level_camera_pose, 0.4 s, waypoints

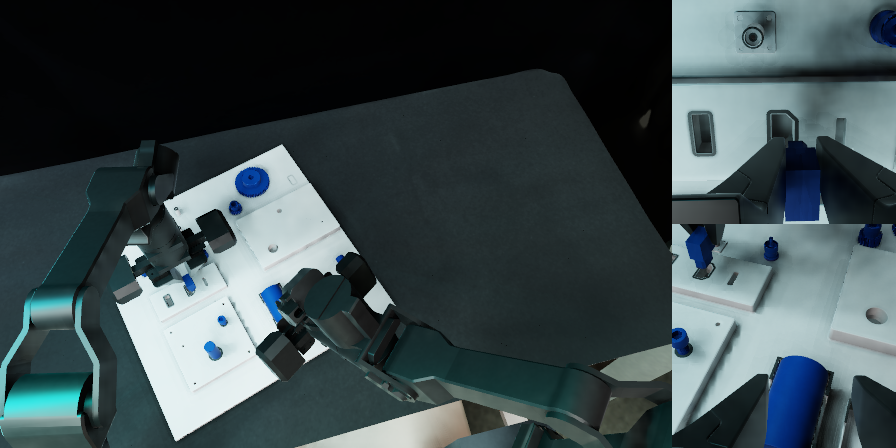R -76 703 266, -62 55 56, 67 -1 75, 30. L -249 751 322, 0 100 -1, 85 0 53, 9. Camera 807, -1 88 48, 100 2 0
R481676316438555556567499575030 L438688331500600499585500553009

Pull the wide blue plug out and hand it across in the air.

R481676316438555555566499575031 L459682328501600500574500567000
